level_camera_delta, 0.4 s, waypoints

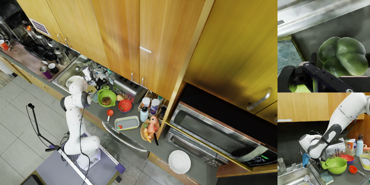R -369 1520 929, 43 90 -11, 71 -26 65, 88. Camera 1566, 0 87 50, 100 0 0

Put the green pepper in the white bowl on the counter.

R501506503499502500500
